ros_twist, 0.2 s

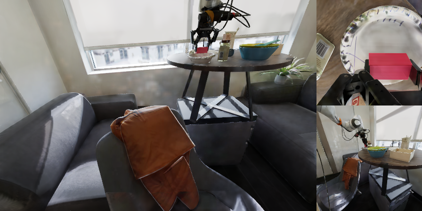R 722 -74 68, 22 -14 -97, 50 87 -1, 59. Camera 180 513 144, 77 -42 -47, -50 -86 -6

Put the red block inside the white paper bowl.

twist: {linear: {x: -0.002, y: -0.001, z: -0.070}, angular: {x: 0.00, y: 0.00, z: 0.00}}
gripper: {position: 0.019}
